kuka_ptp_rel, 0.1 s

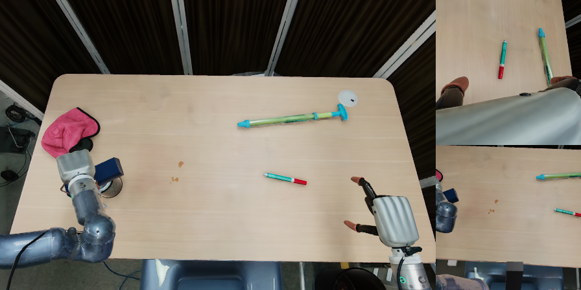R joints 4 -69 3 -90 -91 86 -5, 337 -349 233, 42 57 -70, 87 -3 50, 101, tips -7 70 140, -9 158 141, -20 84 86, -32 86 70, -46 89 58. L joints -47 -88 -27 -101 -4 94 72, 396 369 143, 0 0 -100, 86 51 0, 83, tips 3 76 134, 16 145 142, 21 81 89, 33 83 70, 50 84 62. Camera 217 -14 892, 36 2 -93, 5 -100 0

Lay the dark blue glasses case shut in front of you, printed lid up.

L: PTP_REL {A1 0.10, A2 -0.62, A3 0.33, A4 1.06, A5 0.47, A6 -0.53, A7 -0.28}
L: GRIP(79.6)
